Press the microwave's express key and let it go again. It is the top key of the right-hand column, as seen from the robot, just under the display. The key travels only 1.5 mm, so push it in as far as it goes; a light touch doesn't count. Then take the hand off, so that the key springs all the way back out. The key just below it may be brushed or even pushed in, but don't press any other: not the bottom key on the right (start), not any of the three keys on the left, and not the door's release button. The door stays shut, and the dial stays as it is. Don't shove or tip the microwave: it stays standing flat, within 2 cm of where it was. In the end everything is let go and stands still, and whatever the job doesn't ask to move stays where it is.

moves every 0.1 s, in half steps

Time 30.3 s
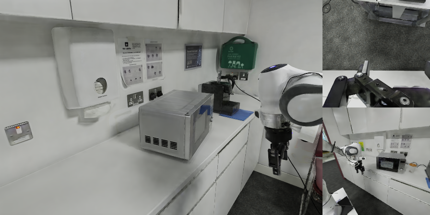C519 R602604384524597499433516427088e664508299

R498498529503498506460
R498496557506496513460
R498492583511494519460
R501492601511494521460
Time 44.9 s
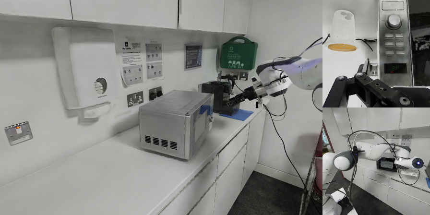C519 R600589525424550540453500412087e643537382

hold
hold
hold
hold
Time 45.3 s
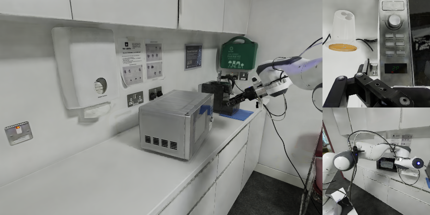C519 R601589525424550541453500412087e643537382

hold
hold
hold
hold
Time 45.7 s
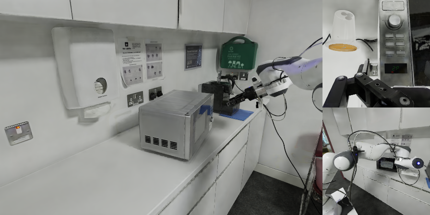C519 R601589525424550541453500412087e643537382

done
